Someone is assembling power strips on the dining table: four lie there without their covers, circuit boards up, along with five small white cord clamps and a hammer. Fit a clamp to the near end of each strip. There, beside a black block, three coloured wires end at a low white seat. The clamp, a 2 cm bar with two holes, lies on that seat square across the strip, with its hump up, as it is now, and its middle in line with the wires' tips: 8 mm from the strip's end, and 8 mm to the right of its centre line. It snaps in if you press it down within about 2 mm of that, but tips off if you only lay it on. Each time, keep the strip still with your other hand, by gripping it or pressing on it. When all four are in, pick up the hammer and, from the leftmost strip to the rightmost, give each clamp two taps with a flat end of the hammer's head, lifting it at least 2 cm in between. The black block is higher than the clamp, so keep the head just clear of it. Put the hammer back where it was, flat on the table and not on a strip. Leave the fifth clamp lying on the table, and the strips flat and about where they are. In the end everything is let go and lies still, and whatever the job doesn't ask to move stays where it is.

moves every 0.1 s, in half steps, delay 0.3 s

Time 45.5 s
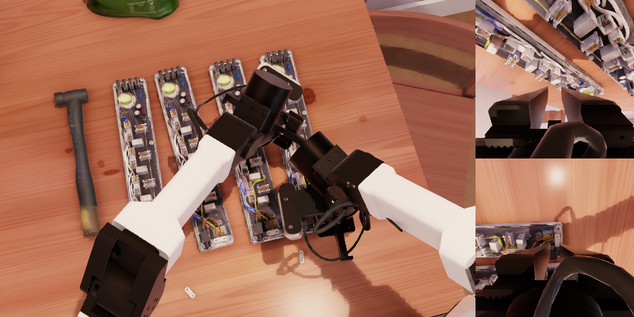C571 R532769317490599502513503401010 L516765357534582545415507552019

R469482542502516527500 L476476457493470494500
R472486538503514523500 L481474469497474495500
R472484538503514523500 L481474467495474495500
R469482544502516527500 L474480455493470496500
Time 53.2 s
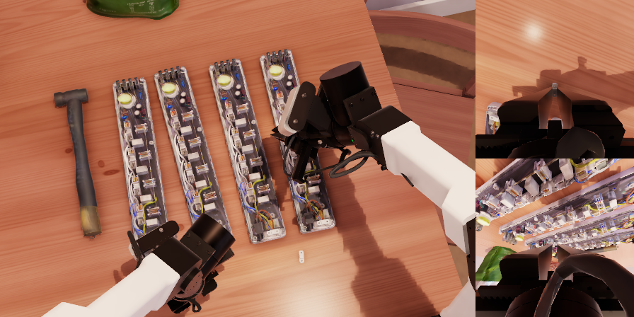C571 R507758348436574520469500405006 L477776287500600500413500451006

R428508507 L500480500500530500494
R428508507500504502500 L500482500500532500494
R430510510 L498484501500532500494
R430510508 L496484501500532500494
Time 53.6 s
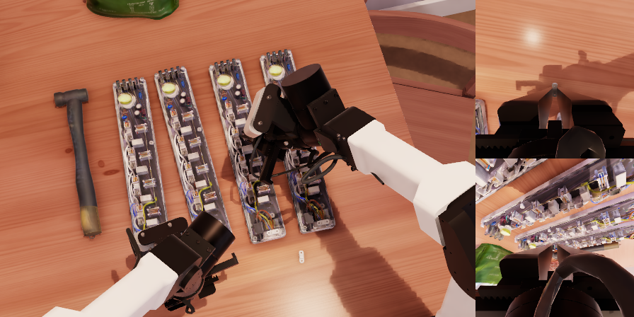C571 R495759349436574520470500405006 L477773286500600500406500466006

R428508507 L495484503500532500494
R428508507 L495484505498532500494
R430510508 L495486505498532500494
R433512506 L495488505500532500494
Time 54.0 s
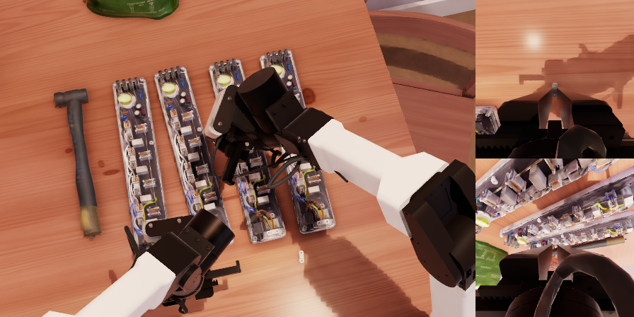C571 R481761349436574521469499405006 L477770287500600500401500485006

R431514506 L495490505500532500494
R433514504 L494488507500530500494
R437526505 L492490508498532500494
R439536506 L491490510498536500494
